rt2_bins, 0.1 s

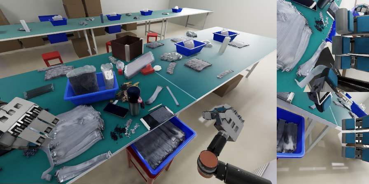R 573 -413 99, 61 27 -75, -25 96 14, 41, tips -100 -62 138, -102 -116 138, -77 -133 134, -50 -149 131. L 330 343 228, 9 -28 -95, 12 -95 29, 0, tips -98 77 128, -83 90 116, -48 87 89, -24 102 78. Base. Head 0 41. Camera 126 1 655, 75 0 -66, 0 -100 1

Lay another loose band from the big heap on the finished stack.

0 128 128 128 128 128 128 178 128 128 128 128 128 128 128 128 128 128 128 128 129 125 127 128 128 128 255 128 128 128 128 128 128 128 128 128 128 128 128 128 128 128 128 128
